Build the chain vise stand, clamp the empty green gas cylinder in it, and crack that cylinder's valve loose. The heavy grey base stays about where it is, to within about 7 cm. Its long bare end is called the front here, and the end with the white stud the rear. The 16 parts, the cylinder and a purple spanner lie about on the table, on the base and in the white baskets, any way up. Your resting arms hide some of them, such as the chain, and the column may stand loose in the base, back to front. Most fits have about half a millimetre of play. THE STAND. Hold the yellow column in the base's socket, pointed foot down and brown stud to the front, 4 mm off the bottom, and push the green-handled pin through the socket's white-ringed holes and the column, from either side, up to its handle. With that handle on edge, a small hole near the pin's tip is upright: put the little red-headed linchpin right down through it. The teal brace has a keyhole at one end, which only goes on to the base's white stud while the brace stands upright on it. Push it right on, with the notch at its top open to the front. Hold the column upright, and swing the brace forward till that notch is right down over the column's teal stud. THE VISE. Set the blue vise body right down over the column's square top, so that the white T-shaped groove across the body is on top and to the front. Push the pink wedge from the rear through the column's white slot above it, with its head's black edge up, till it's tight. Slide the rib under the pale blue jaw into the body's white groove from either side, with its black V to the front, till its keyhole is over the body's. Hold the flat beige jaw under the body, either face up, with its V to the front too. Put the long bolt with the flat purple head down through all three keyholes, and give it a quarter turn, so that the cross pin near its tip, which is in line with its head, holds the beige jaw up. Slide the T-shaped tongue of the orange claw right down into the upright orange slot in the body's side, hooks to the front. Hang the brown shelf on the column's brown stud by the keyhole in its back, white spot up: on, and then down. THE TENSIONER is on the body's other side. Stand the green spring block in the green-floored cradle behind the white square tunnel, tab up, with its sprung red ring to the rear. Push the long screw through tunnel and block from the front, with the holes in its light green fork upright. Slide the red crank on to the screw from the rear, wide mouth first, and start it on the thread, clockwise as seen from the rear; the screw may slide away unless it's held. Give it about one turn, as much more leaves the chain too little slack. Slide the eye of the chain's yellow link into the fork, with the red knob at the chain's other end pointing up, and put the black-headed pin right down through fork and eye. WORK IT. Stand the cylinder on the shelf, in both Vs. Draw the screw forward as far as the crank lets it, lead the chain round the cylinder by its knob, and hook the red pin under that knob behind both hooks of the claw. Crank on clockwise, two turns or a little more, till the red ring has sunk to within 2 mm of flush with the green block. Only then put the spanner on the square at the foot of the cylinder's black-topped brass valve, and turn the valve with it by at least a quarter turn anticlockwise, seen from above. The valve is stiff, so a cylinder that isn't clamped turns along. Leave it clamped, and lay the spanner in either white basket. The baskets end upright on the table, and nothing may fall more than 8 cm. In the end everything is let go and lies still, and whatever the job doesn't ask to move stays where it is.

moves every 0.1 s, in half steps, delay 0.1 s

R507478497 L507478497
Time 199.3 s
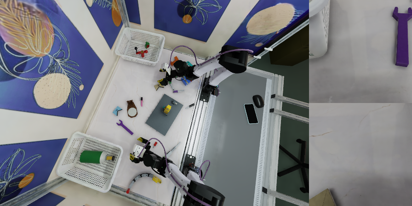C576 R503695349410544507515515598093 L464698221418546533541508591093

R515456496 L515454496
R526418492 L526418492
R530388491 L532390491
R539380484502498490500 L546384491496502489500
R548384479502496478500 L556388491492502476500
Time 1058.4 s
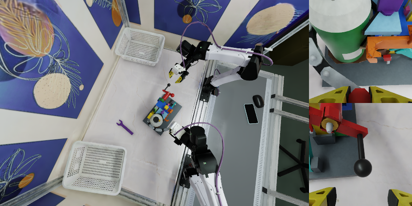C576 R526671328444560442427498569043 L522666253447570548562493578016

L495494519493496505490
L495496517493496505490
L495496517493496503490
L496496512493498503490
L494496509493498503490
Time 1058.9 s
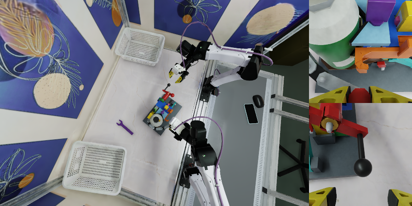C576 R526671328444560442427498569043 L522666258446570547560493579016

L494496509493498503490
L493496515493498503490
L493496515493498503490
L494496511493500503490
L495496505493500503490
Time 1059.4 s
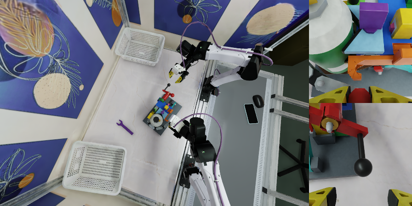C576 R526671328444560442427498569043 L521666261446570546560494580016

L498496500493500503490
L498496500493500503490
L498496500493500503490
L498498500493500503490
L498498498493500503490
L499498494493500503490
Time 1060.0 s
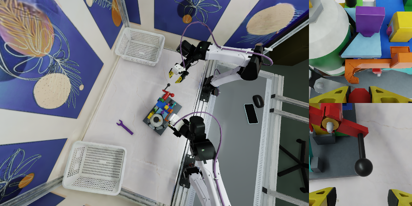C576 R526671328444560442427498569043 L521666262446570546560494580016

L499498494
L499500494
L499500496
L499500496
hold
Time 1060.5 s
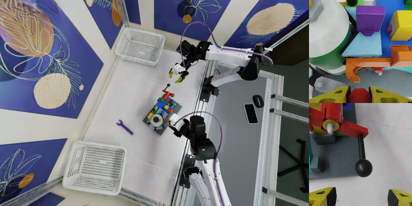C576 R526671328444560442427498569043 L521665262445571545560496580016

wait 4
L497500506
L496500512
L496500513
L495500515
L493500515500498498490
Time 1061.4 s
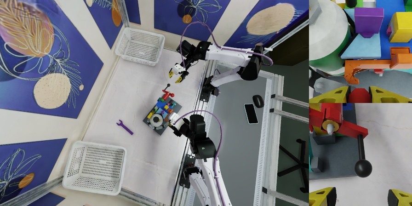C576 R526671328444560442427498569043 L521665263445571544560498580016

L493500515
L491500515
L490500515500498498490
L489500516
L487500516500496498490
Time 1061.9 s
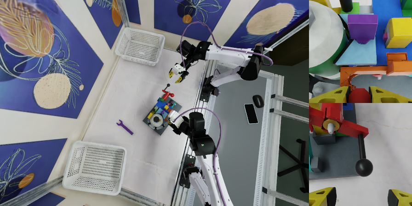C576 R526671328444560442427498569043 L520665265444571542560499580016

L488500512
L486500510
L487500508
L487500506502496498490
L491502507
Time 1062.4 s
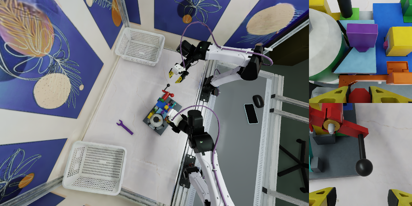C576 R526671328444560442427498569043 L518665267443572541558500581016

L493502505
L493502505
L493500505
L493500505
L493500503
L495500503
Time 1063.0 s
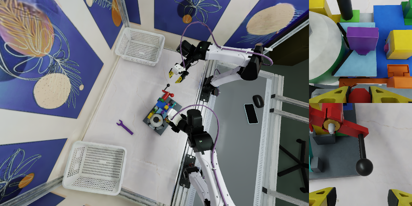C576 R526671328444560442427498569043 L518665267443572540558500582016

hold
L501500504
L501500504
L501500504
L501500504
L501500504
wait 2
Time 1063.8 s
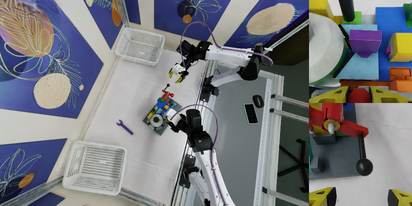C576 R526671328444560442427498569043 L517665267443572540557499582017

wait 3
R491510490 L498500498
R483518483 L496500497
R473526479 L495502495
R469526481 L495502493500498500490
R469522491 L495502493
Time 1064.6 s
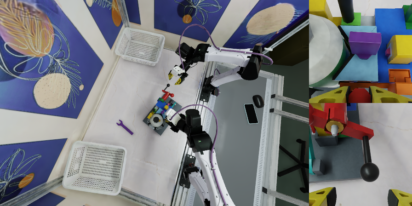C576 R525673325445559440426500567043 L517665267443572541557498582017

R470522497504506501500 L495502491
R472520499504506501500 L496502489
R472520497504506501500 L496502489
R476518500506506501500 L496502489498498500490
R478518500506504501500 L494502487
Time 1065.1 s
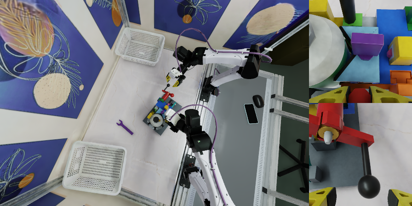C576 R522675323445558440426501568043 L516665267444572541557498582017

R478518500506504501500 L494502485
R478518500506504501500 L493502483498496502490
R480518499506504501500 L493502481
R483514503506504501500 L493502481
R485510504504504501500 L493502481
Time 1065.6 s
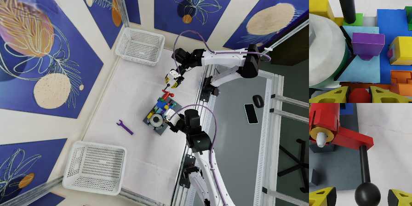C576 R521677321445559440426500568043 L516665267444572541557497582017

R487510506504504501500 L493502481
R487510504504504501500 L493502481
R489510504506504501500 L495502483
R489510504506504501500 L496502487
R491508505 L499502492
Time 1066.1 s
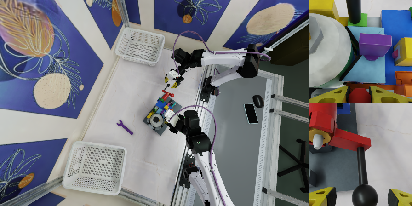C576 R520677321445559441427500568043 L515665266444572541556497583017

R493504505 L499502492
R495502503 L499502494
L501502494
L501502496
L501502496
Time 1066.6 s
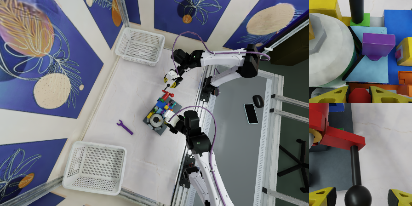C576 R519678322444560443428498569043 L515665265443572540555497583017

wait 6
L499502496
L499502496
hold
R503500496498500500488
R505500495498500500488
R505498495498500500461
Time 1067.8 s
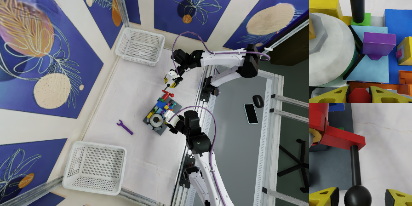C576 R519679322444560443428498569035 L515665265443572540555498583017

R501494496500500502467
R500492498500500502479
R500492498500500502480
R500492500500500502480
R500492500
R500492500
R500492500
R500492500
R500492500
R500492500
R500492500
R500492500
R500494500
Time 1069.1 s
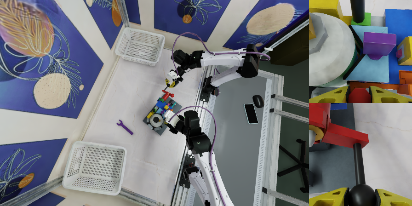C576 R519679321444560443428499569021 L515665265443572540555498583017

R498496500
R500496500
R498496500
R498496500
hold
R500496500
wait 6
R503508496
R507520495
R516530486
R528540478
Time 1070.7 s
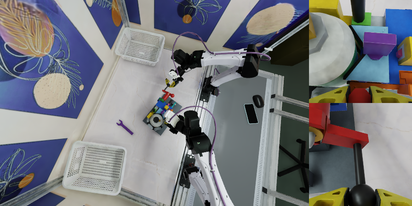C576 R520679321444560443428499569021 L515665265443572540555498583017

R535540469
R538534464
R541520462
R536508463
R531496469
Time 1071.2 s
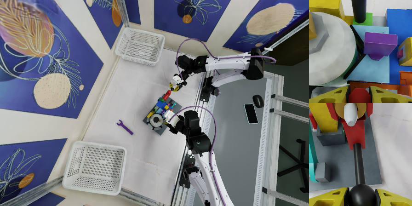C576 R527683315445560442428500569021 L515665265443572539555498583017

R529488472
R526480478
R521476481
R514472486
R510468489
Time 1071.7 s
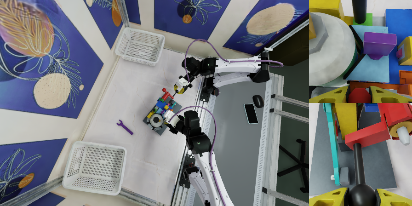C576 R533677310443558442427498568021 L515665265443572540555498583017

R503464494
R498462498
R491462505
R485464508
R477472515
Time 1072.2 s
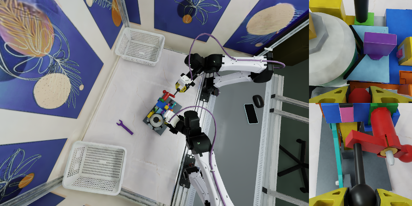C576 R533668310442559443428497570021 L515665265443572540555498583017

R471476518
R464482521
R459488526
R455498527
R453504529501496504490
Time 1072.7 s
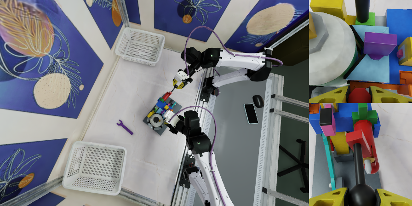C576 R528663314444560443429500570021 L515665265443572540555498583017

R455516529501496504490
R452522531503496505490
R452532531503496505490
R452542531505496507490
R459554526505498507490
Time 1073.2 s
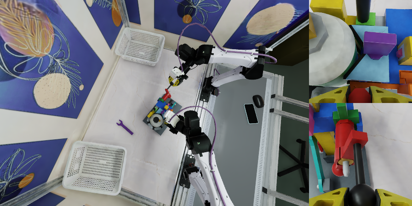C576 R522665318445560441428502570021 L515665265443572540555498583017

R466562521505498505490
R477570515505498505490
R485578508
R496584501
R507586495
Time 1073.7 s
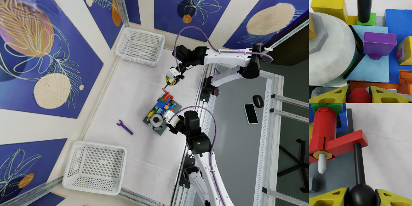C576 R518671321442558443428497570021 L515665265443572540555498583017

R521582485501498494490
R532578477499498492490
R544566467500498490490
R545548463501498494490
R542524464
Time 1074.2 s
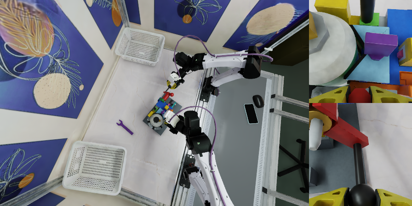C576 R523682319443560443429499570021 L515665265443572540555498583017

R543514462
R547504459
R548494457496494499490
R543480460494494499490
R536468465494494501490
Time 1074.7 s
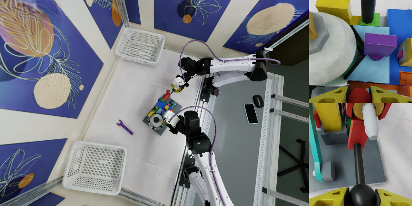C576 R530682313443562445429497570021 L515665265443572540555498583017

R520462477
R510462487
R503464494
R500468498
R498484500
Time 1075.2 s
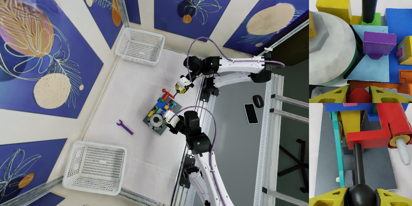C576 R534673309444559442427498569021 L515665265443572540555498583017

hold
R498506500
R498506500
R498506500
R498506500
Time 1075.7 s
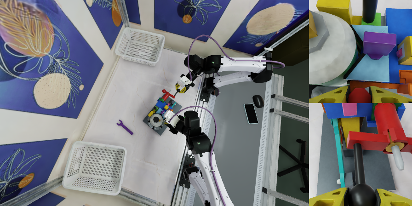C576 R534671309443559442428499569021 L515665265443572540555498583017

R498506500
R498506500
R498504500
R498504500
hold
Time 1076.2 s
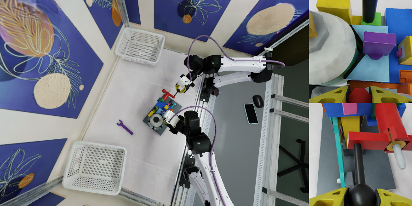C576 R534671309444560443428498569021 L515665265443572540555498583017

hold
hold
R496492501
R493482503
R487470506
R480460511
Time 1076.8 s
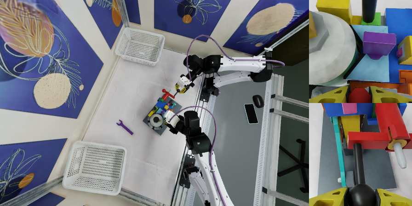C576 R534671309445561443428500569021 L515665265443572540555498583017

R471456518501500506490
R464454524500500510490
R455456527502500514490
R446458534501500516490
R441468537503502517490
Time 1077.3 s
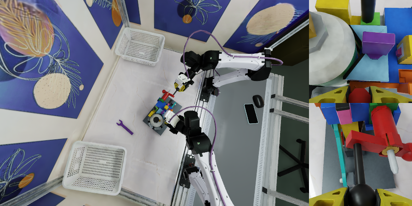C576 R532667310450563441427505568021 L515665265443572540555498583017

R436476542505504517490
R436492544507504517490
R434504544508504515490
R438518545508504515490
R445530542508504511490
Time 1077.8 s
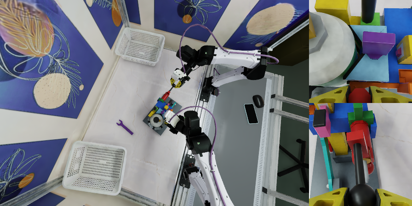C576 R525664315447560440427503568021 L515665265443572540555498583017

R458544532505504507490
R470550523
R481556517
R486562512
R497564504
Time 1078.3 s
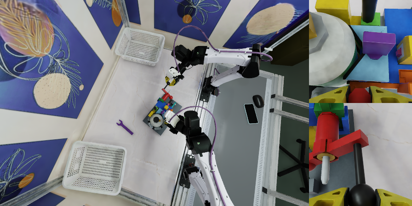C576 R518669320444559442427498569021 L515665265443572540555498583017

R504566499
R516564490
R523562485497500493490
R523550485497500491490
R527540482497500491490
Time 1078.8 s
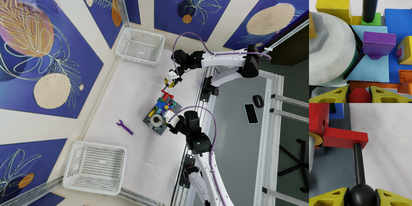C576 R517678321442558443428495569021 L515665265443572540555498583017

R530534481497500491490
R532532479497502493490
R532528479497502493490
R532522479497500493490
R532520477497500493490
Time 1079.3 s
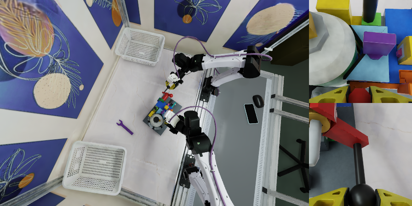C576 R520682319442559444428495570021 L515665265443572540555498583017

R532518477495498493490
R532516477495498495490
R528514480495496495490
R526512480495496495490
R523512482495496495490
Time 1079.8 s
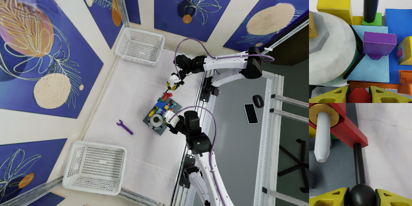C576 R521683318441560445429495571021 L515665265443572540555498583017

R523512482495496495490
R523512482495496495490
R523510483495496495490
R521510483495496495490
R521510483495496495490
R519508485495496495490
R514504488494496497490
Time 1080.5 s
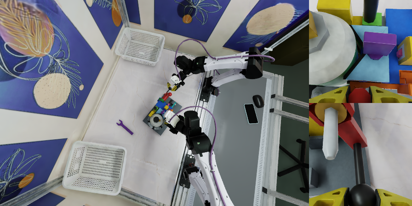C576 R523684317442560445429496570021 L515665265443572540555498583017

R509502493
R509502493
R507502495
R505500495
R505498497
